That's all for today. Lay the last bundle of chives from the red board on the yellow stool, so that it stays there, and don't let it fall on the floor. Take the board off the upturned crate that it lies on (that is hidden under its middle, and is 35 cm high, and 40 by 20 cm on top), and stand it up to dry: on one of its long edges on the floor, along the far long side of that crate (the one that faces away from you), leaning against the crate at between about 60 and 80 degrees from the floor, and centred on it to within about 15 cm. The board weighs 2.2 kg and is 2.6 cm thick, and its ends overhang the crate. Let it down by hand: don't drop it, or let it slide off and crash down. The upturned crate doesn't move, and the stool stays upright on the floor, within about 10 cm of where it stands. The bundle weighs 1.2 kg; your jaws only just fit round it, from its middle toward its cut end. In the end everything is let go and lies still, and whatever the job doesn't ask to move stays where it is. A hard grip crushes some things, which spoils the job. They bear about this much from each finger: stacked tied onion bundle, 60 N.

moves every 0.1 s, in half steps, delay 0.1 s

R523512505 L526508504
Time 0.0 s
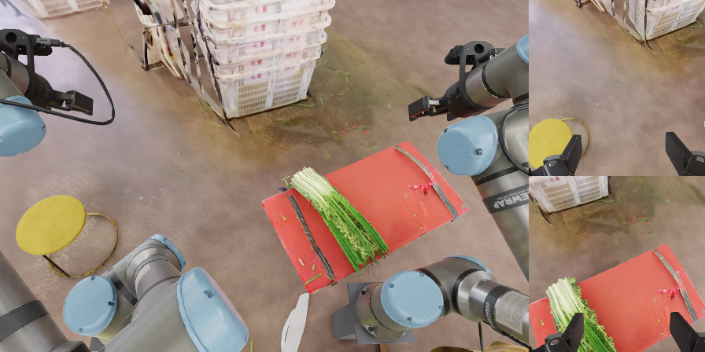C558 R601632374500589545600499502088 L392627370499587550600502499088

R547522508501500503500 L548516510500502500500
R581542514499500509500 L586528514498512503500
R596552516499500516500 L602534515498520506500
R615566517497500527500 L623540515496538510500
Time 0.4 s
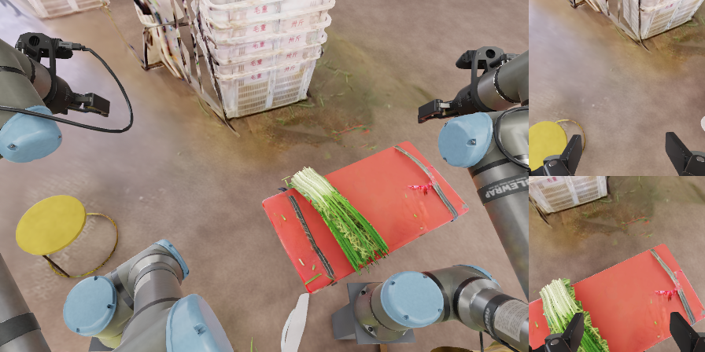C558 R610637376497589545600502502088 L402630372500587549600504494088

R621570515498498537500 L629542513495548511500
R626576511498498544500 L632542513493558515500
R622576509499498547500 L629540509494558517500
R621580504499500547500 L629540506494560517500
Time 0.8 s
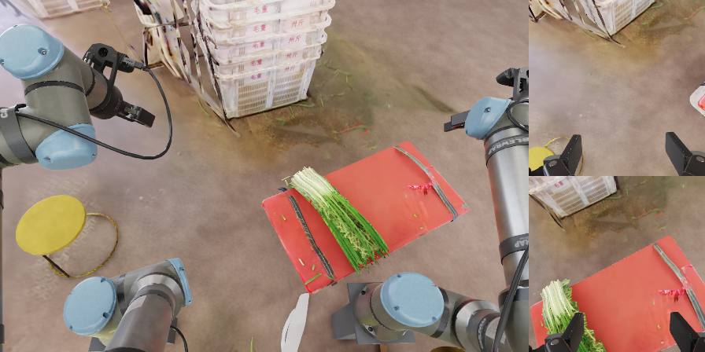C558 R632650378476587543597525502088 L425637374507589546593510464088

R619582503499500547500 L628540504495560516500
R617586499499500547500 L628542504493562515500
R616588496497498546500 L627538502495560516500
R612592491497498546500 L628538501494560517500
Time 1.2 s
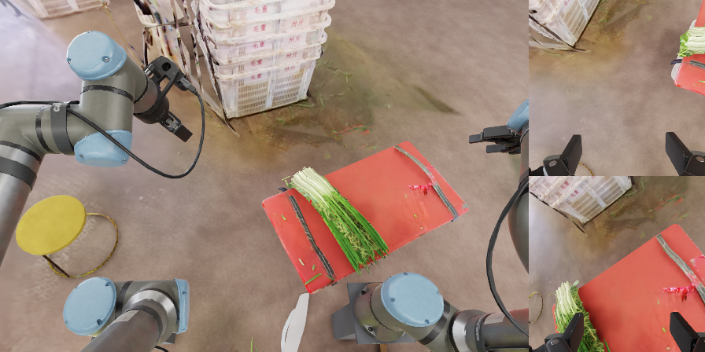C558 R651663379454578543587550502088 L446644375514591539575516435088

R611594490499498547500 L629538499495560516500
R606598487499500547500 L627540498495562516500
R604600486499498547500 L627540498495560516500
R599606482497498546500 L626540495495560516500
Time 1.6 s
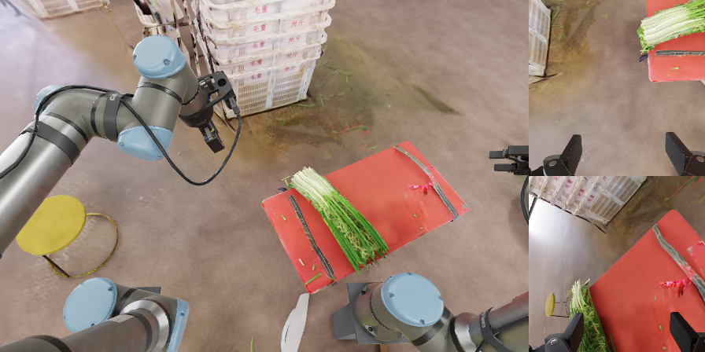C558 R674682376430559541566576502088 L472652375518594528538519410088

R597608481499498547500 L627540494495560516500
R591614477499500547500 L626544492495562516500
R588616478499500547500 L626544492495560516500
R579624477499498547500 L624548491494560517500
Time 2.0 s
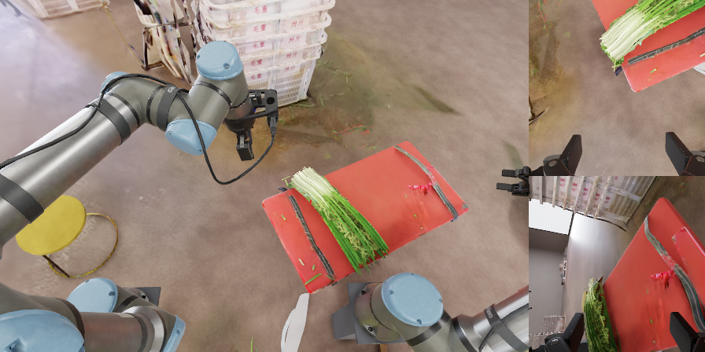C558 R689699373417540539544590502088 L493659373517597519504518402088

R573626478497498546500 L622548490494560517500
R559628478498498544500 L621554489494562517500
R549628479499500539500 L622556488495562516500
R529618485498500529500 L617560487495560516500
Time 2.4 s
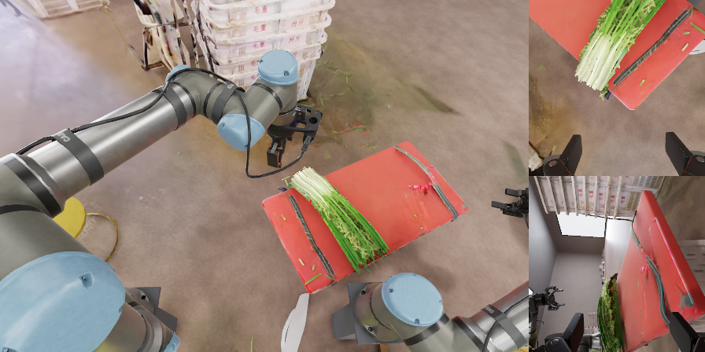C558 R704725369408512538513599501088 L518669371511599508460512409088

R516612489499500521500 L617562487495560516500
R501594498498498511500 L616572486493556515500
R494584501501500506500 L618580485494552513500
R492546502 L607592485496534510500
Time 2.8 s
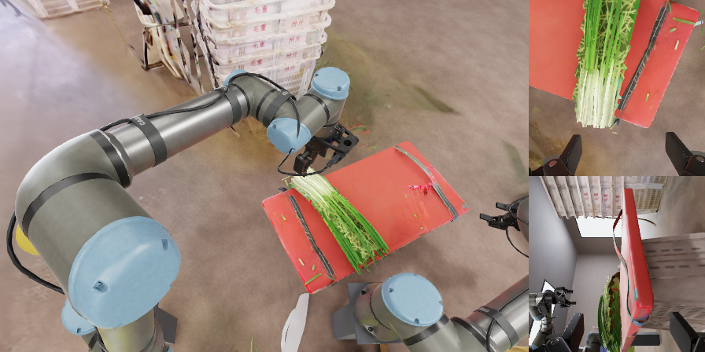C558 R707742367408501538501600500088 L537679369505600502432505427088

R494522501 L596596488498522506500
L573596490501510503500
L556592493
L532584494
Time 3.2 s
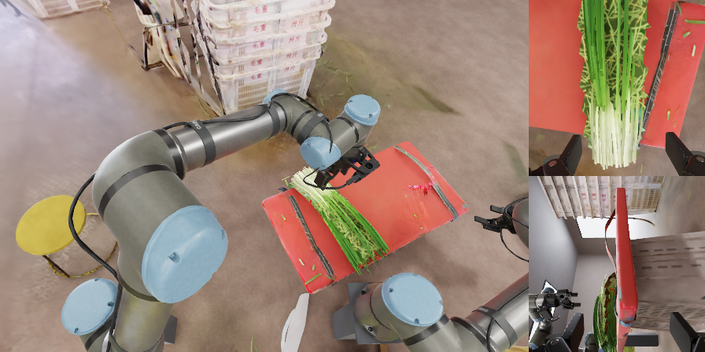C558 R706748367408500538500600500088 L556698366500600500420500440088

L518582497
L506550499
L503522499
hold
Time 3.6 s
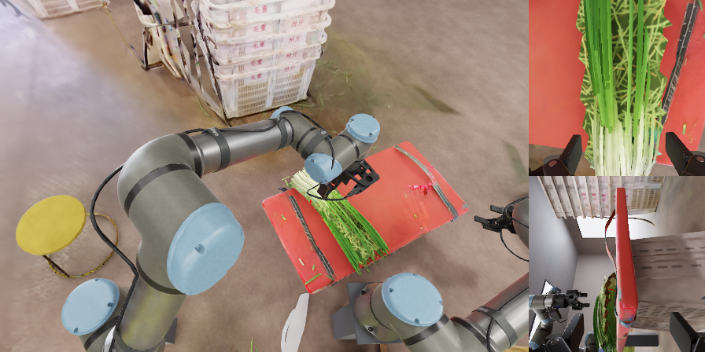C558 R706748367408500538500600500088 L559710366500600500420500440088

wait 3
L502522497
L504542493
L507562493
L504564493
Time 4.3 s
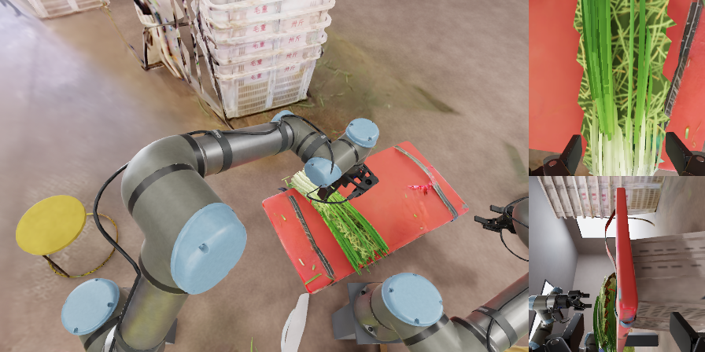C558 R706748367408500538500600500088 L560713365500600500420500440088

L502556497
L499548497
L500538500
L500536500
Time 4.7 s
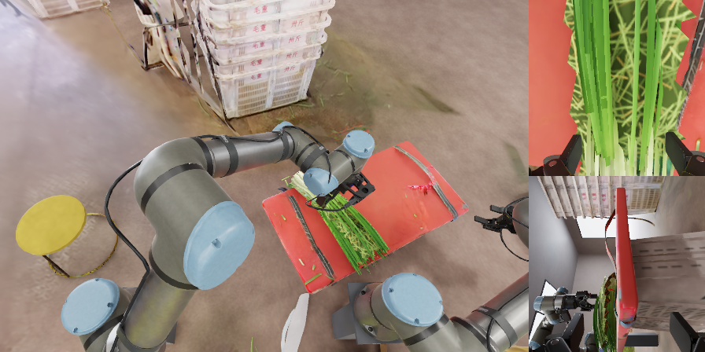C558 R706748367408500538500600500088 L560724365500600500420500440088

L500532500
L500532500
L500532500
L500532500
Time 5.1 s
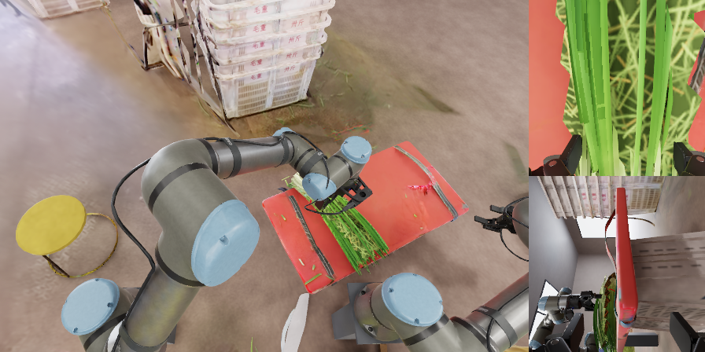C558 R706748367408500538500600500088 L560730365500600500420500440088

L498532499
L498532499
L498522499
L500512500
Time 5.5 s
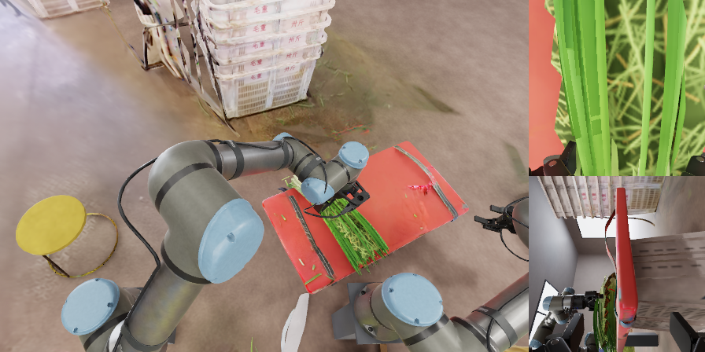C558 R706748367408500538500600500088 L560734365500600500420500440088

hold
hold
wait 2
L500500500500500500460
L500500500500500500460
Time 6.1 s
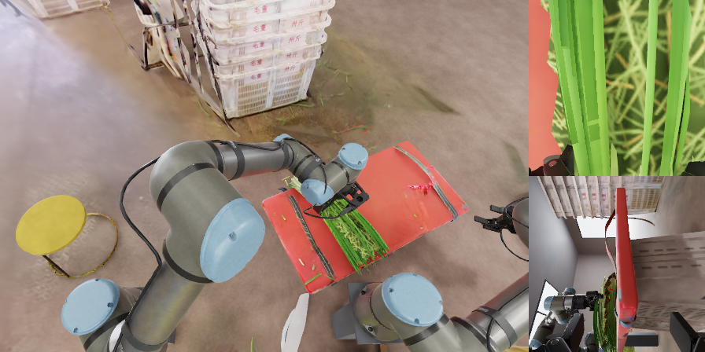C558 R706748367408500538500600500088 L560736364500600500420500440088

L500500500500500500460
L498498499500500500460
L500498500500500500460
L500498500500500500460
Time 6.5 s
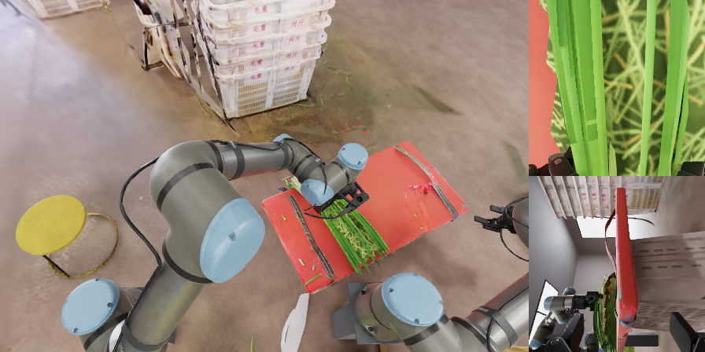C558 R706748367408500538500600500088 L560736364500600500420500440083

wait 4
L500474500
L500452500
L499414502
L498392503
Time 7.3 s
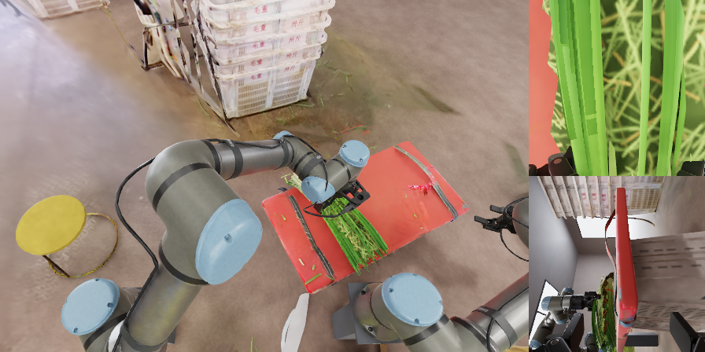C558 R706748367408500538500600500088 L559731364499600500420499440083

L466380509
L434382515
L388420519501496498490
L368456520500494500490
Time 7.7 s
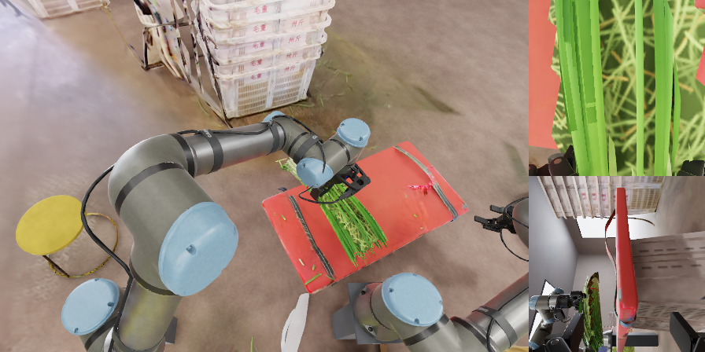C558 R706748367408500538500600500088 L551711365499600500420500440083

L352488524500486500490
L353492525501478498490
L352496524501466498490
L353496522501458498490
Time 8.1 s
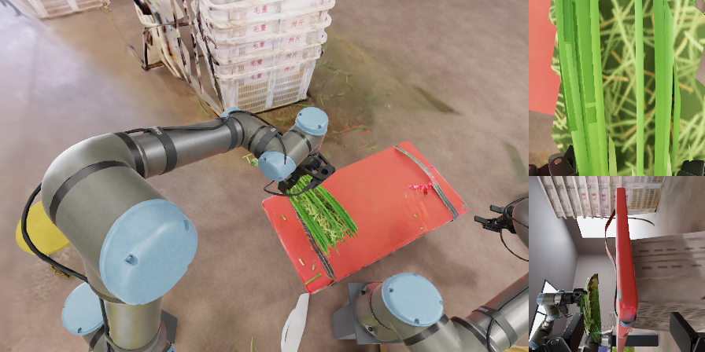C558 R706748367408500538500600500088 L525708369499600500426499432082

L353496525501454498490
L352496524501452498490
L352496524501450498490
L351498521501448498490
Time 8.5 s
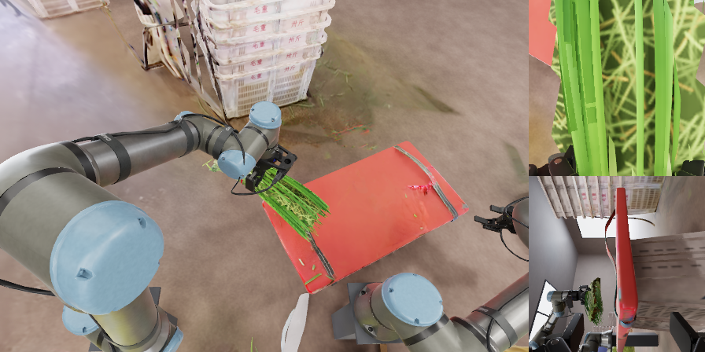C558 R706748367408500538500600500088 L501708373499600500445499416082

L352500520501448498490
L352500517500450500490
L352500512500450500490
L352500510502450501490
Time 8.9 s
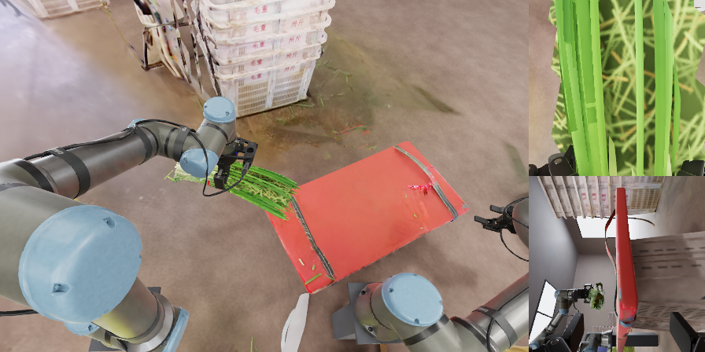C558 R706748367408500538500600500088 L473708376500600499476499403082

L349502506503448499490
L348502508503448499490
L350504504501450498490
L351506502500450500490
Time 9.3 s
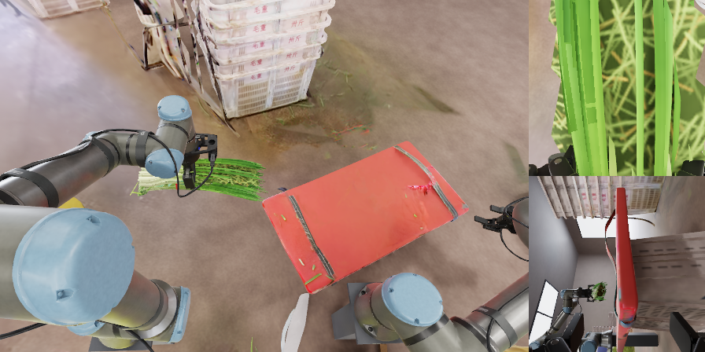C558 R706748367408500538500600500088 L442709377500600500512500401082

L350506497500450500490
L348506496502448501490
L349506491503450499490
L350508490502450501490
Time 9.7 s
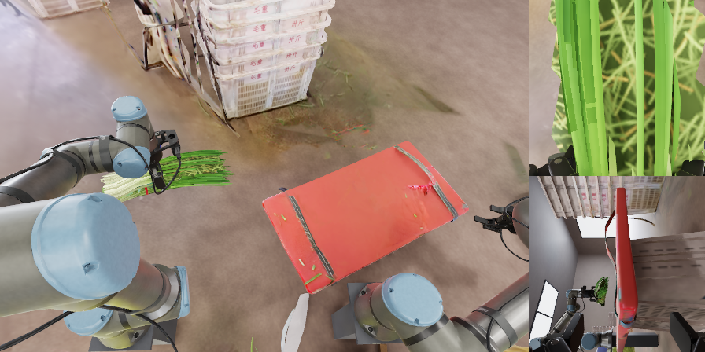C558 R706748367408500538500600500088 L418710376500600499539499408082

L349510487500450500490
L350510485500448500490
L350512483500448500490
L351512481502450501490
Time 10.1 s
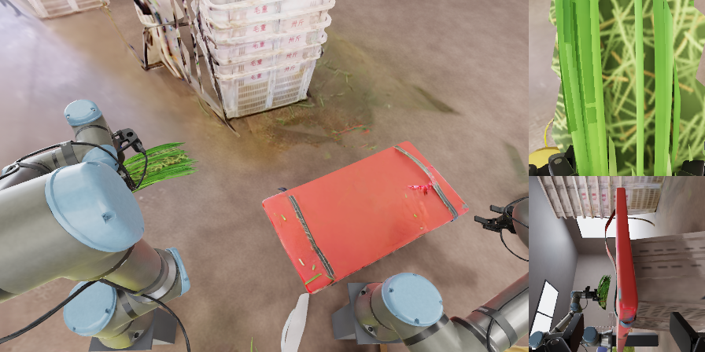C558 R706748367408500538500600500088 L387712373500600499569499428082

L350512478502450501490
L349510477502450501490
L349510477500448500490
L349512477500450500490
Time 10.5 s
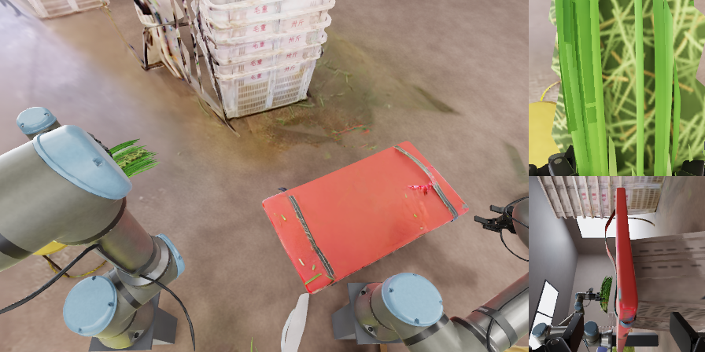C558 R706748367408500538500600500088 L364714369500600499587500450082

L349512477502454501490
L350512475502460501490
L350512475502470501490
L348514474502476501490
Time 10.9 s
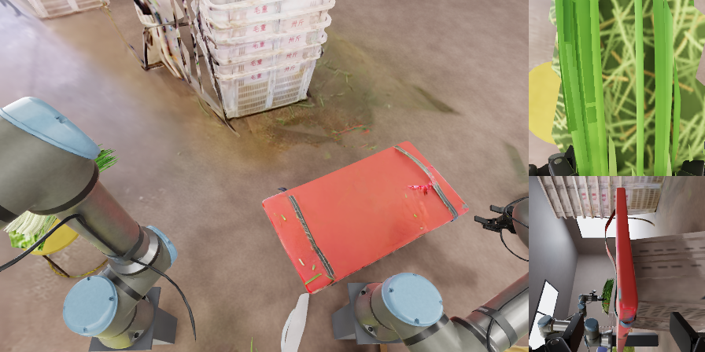C558 R706748367408500538500600500088 L333717364500600499598500480082

L351528476502488501490
L356542477502494501490
L379574482
L399594483
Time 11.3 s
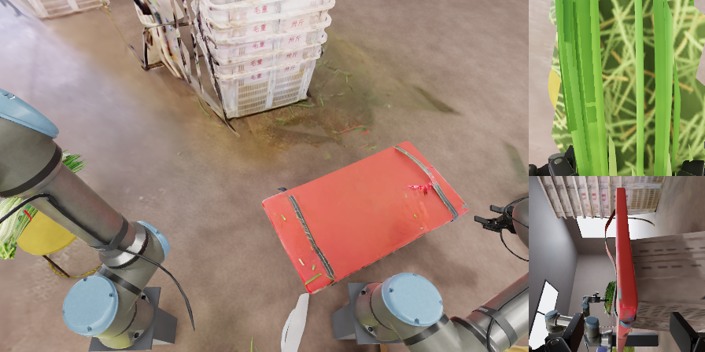C558 R706748367408500538500600500088 L310721360500600500599500488082

L435608490
L455604493
L481594500
L490584501
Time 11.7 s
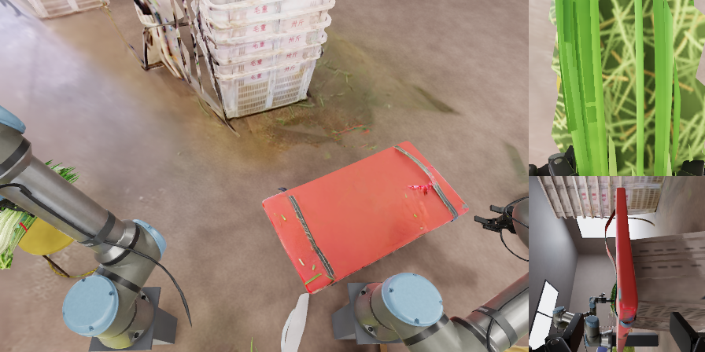C558 R706748367408500538500600500088 L296739358500600500599500488082

L497566501
L500554500
L500542500
L499536502
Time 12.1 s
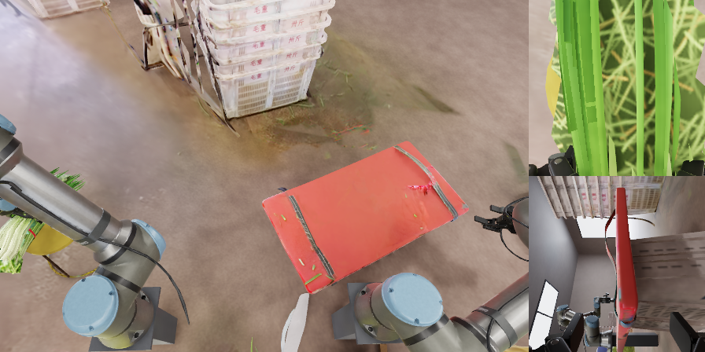C558 R706748367408500538500600500088 L295753357500600500599500488082

L497534501
L499532502
L497520501
L500510500
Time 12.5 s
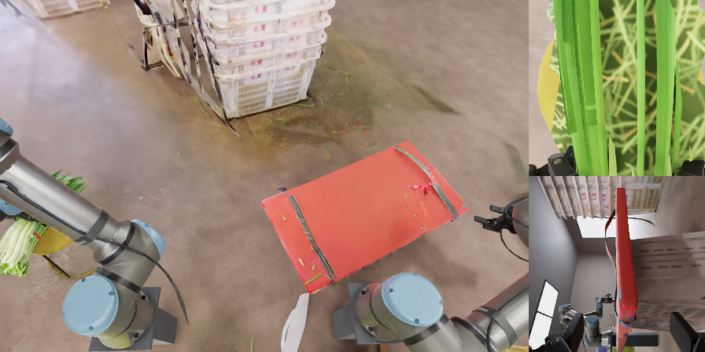C558 R706748367408500538500600500088 L295759357500600500599500488083

hold
hold
L499510502
L499520502
L500516500
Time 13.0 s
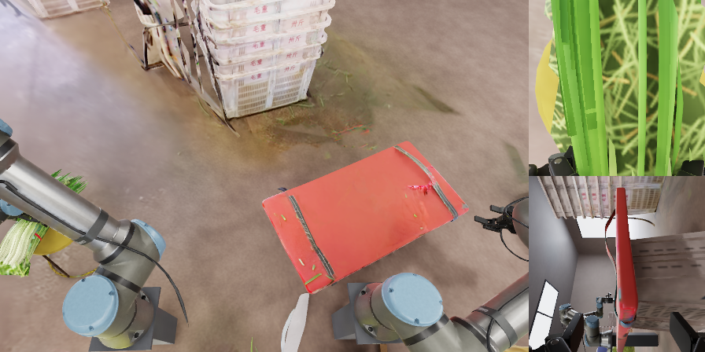C558 R706748367408500538500600500088 L295760357500600500599500488082

L500506500
hold
hold
L499500502500500500514
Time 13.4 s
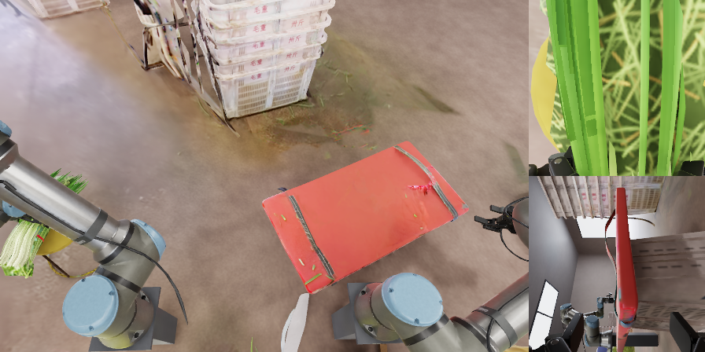C558 R706748367408500538500600500088 L295762357500600500599500488082

L499500502500500500506
L499500502500500500506
hold
hold
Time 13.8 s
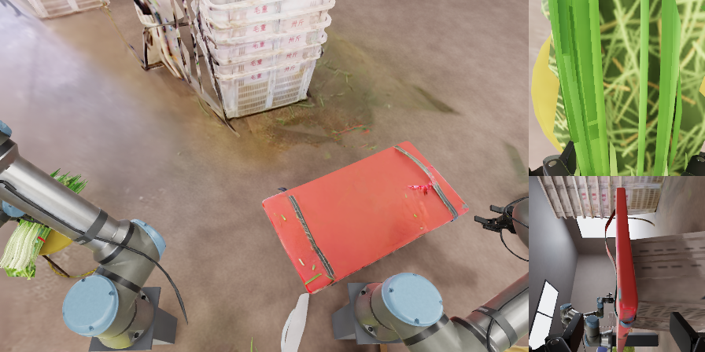C558 R706748367408500538500600500088 L295762357500600500599500488088

hold
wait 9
L498474499
L497450501
L494408506
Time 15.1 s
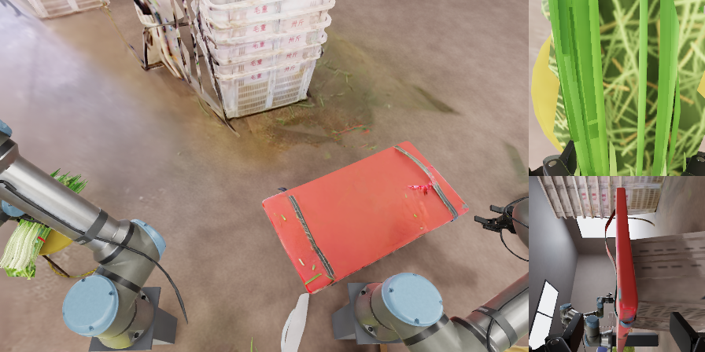C558 R706748367408500538500600500088 L295760357500600500599500488088

L494390510502498501500
L501368532506494506500
L509366549509490508500
L525388587517482514500
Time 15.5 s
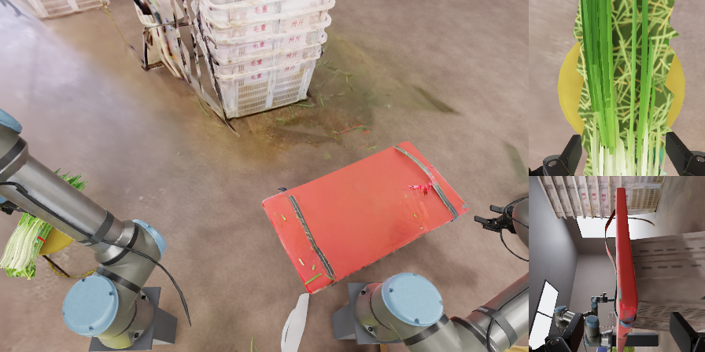C558 R706748367408500538500600500088 L295741361499600502600501490088

L535416612524476515500
L553454633531472515500
L563474635533472512500
L574494633535474508500
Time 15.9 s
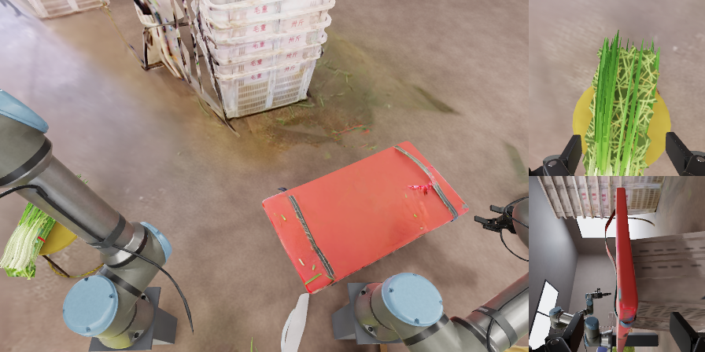C558 R706748367408500538500600500088 L300727378490599513599510504088

L581500630535476505500
L591508622535478501500
L596512618537478498500
L606516608538480493500
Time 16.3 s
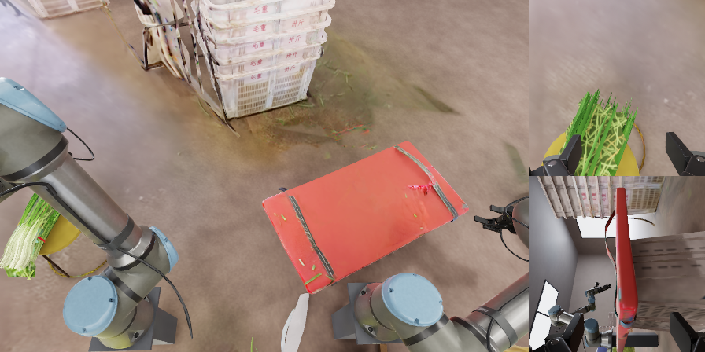C558 R706748367408500538500600500088 L316726405481592535597510524088

L611516602537480490500
L622516592537484486500
L626518585539486484500
L635518572538488481500
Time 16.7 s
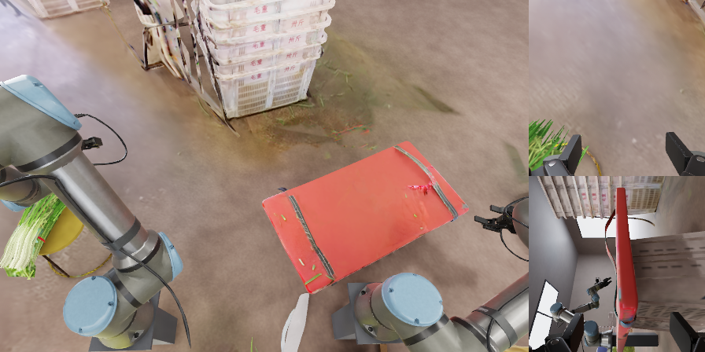C558 R706748367408500538500600500088 L337729423482582554593497536088

L637518564535488479500
L641518550534492477500
L646520543532494475500
L649518526532496473500
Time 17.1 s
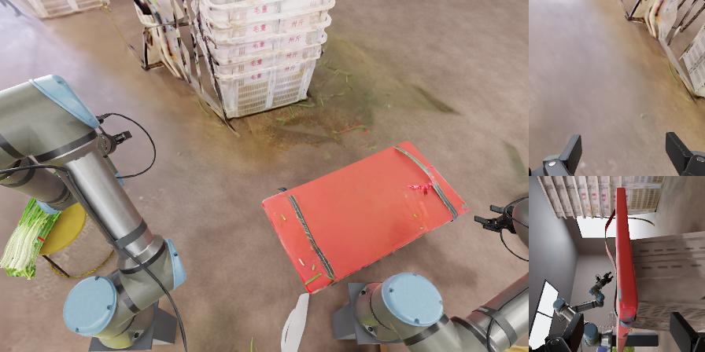C558 R706748367408500538500600500088 L362732435488570570589476539088

L653518517528496471500
L652516500528500468500
L654516494526502467500
L650514480524504466500
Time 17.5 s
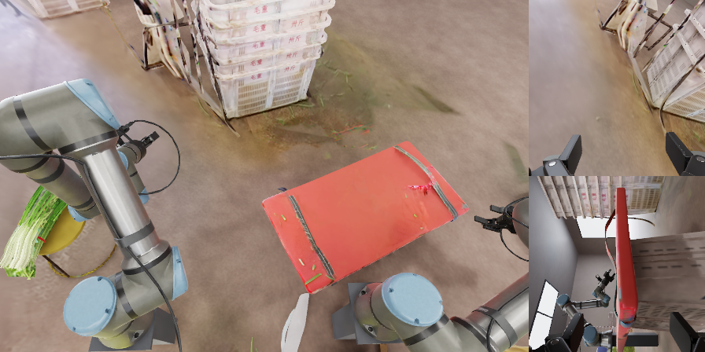C558 R706748367408500538500600500088 L389735438498557582581453534088

L651514471522504466500
L647512456519506467500
L644512449519506467500
L639510439517508466500
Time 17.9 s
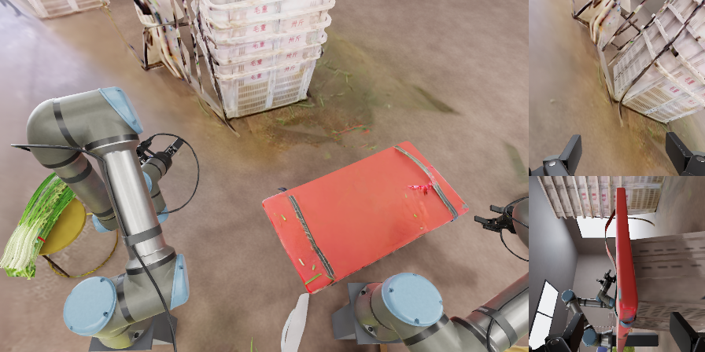C558 R706748367408500538500600500088 L413737433510545589571435525088

L637510433514510466500
L633506421512512467500
L629506416510514466500
L623504408509514468500
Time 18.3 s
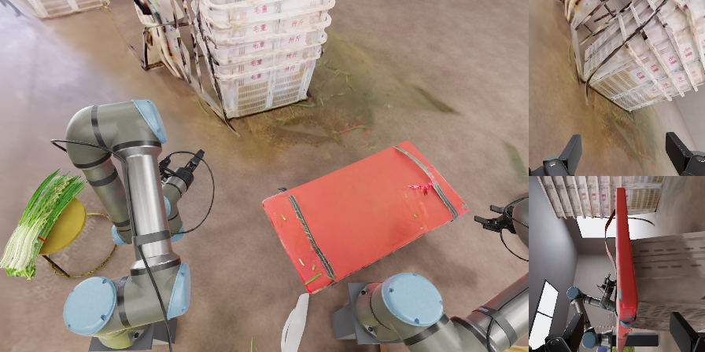C558 R706748367408500538500600500088 L438739422523533592557419514088

L621504404507514467500
L614504395506514468500
L609504392503516469500
L601504386502518471500
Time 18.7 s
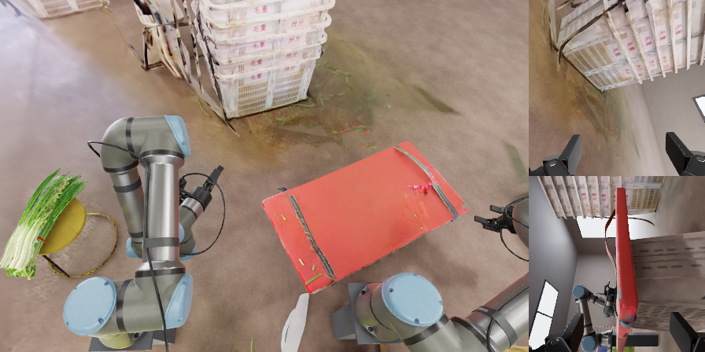C558 R706748367408500538500600500088 L463739402539520590537407505088

L599504383502518471500
L592506378502516471500
L588506376501516472500
L579510377500516474500
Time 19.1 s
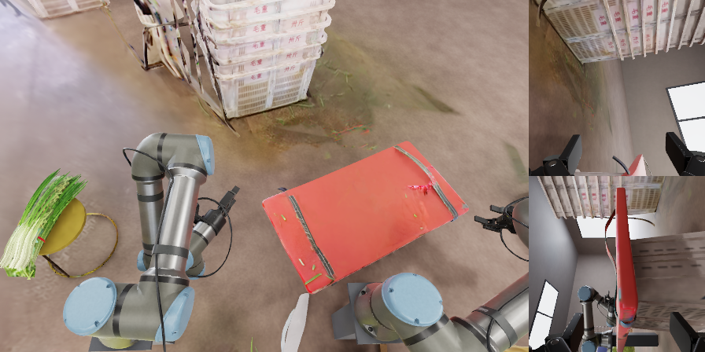C558 R706748367408500538500600500088 L481740380551510585520402500088

L573514378499518476500
L564520392498514480500
L558524402497512482500
L550528425499508487500
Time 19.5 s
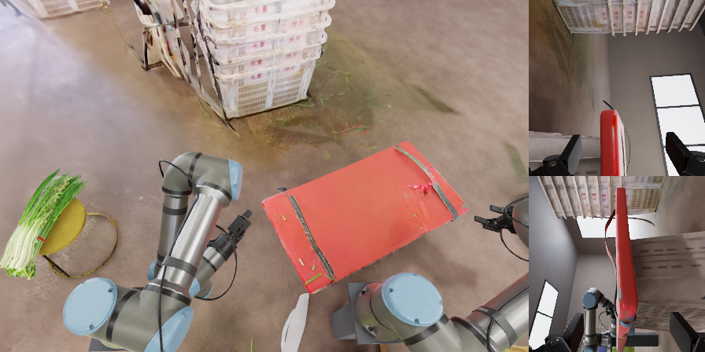C558 R706748367408500538500600500088 L494743359561503580505400500088

L545532441498506492500
L528522471
L513510487
hold
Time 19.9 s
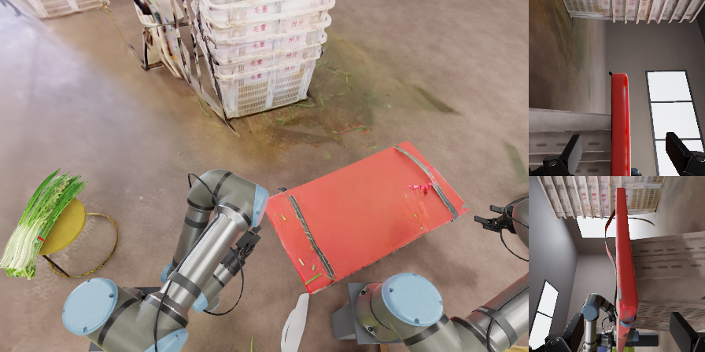C558 R706748367408500538500600500088 L501748350563500577500400501088

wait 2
R480500509 L517496506
R460502517 L534494514
R438502527 L551492528
R430502529 L555494537
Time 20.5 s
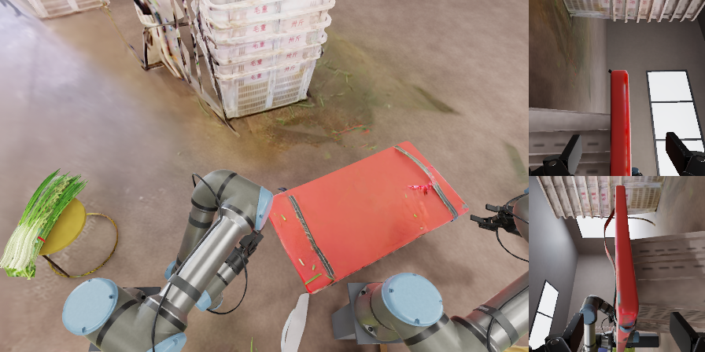C558 R702749369408500538500600500088 L504748351563501577500400501088

R430500529 L550496541
R436498526 L542496541
R448498522 L531498537
R455498519 L527496532
